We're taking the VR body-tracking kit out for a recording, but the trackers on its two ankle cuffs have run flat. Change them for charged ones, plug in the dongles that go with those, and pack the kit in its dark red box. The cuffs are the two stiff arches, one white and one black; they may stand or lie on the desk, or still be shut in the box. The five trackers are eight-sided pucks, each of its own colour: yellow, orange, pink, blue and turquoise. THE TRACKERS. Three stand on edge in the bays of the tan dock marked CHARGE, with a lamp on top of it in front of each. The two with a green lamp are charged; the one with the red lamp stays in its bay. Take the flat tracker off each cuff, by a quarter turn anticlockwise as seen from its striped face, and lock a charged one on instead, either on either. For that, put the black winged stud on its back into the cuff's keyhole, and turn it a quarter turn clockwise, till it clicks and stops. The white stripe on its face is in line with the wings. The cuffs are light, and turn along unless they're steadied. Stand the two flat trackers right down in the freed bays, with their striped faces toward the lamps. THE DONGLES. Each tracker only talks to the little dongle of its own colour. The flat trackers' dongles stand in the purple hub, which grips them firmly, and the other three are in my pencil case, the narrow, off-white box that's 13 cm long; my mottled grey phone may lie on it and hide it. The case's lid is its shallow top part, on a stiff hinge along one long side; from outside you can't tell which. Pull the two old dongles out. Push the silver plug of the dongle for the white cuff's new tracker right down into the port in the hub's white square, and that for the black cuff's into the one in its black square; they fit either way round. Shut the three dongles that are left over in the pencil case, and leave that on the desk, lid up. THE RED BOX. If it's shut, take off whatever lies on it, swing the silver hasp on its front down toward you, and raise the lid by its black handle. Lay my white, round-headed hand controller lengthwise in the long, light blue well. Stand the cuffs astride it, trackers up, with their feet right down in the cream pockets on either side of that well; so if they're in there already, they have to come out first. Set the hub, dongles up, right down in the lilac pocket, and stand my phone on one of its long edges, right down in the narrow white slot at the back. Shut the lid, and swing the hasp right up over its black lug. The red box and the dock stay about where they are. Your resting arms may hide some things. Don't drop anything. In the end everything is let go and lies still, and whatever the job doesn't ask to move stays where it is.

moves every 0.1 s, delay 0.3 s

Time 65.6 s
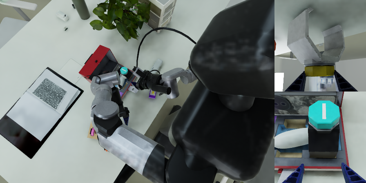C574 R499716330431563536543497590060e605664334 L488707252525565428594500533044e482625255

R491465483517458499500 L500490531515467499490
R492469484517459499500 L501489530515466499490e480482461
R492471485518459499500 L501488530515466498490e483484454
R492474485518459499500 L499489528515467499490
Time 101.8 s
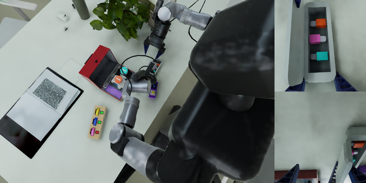C574 R527718368479591464587500450073e599643366 L530729343534574558586500449044e498653242

hold
L500500500500500500514
L500500500500500500512
L500500500500500500510
hold
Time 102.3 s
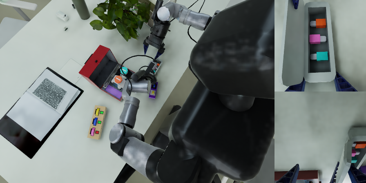C574 R526719368479591464586500450073e598643366 L530729343535574558586500449044e498653242

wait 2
R502492499 L496491493
R503485498 L492483487
R504485500 L493469478498496501500
R504487500 L498459470496492502500
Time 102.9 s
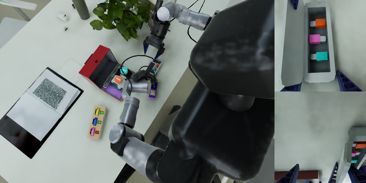C574 R526718368479591464586500450073e598643366 L530728342535574557586500449054e497652241

R503492500 L506463458494488503500
R502497501 L508474446491483504500
R503500501 L511497447492484503500
R503500501 L510516454493487503500
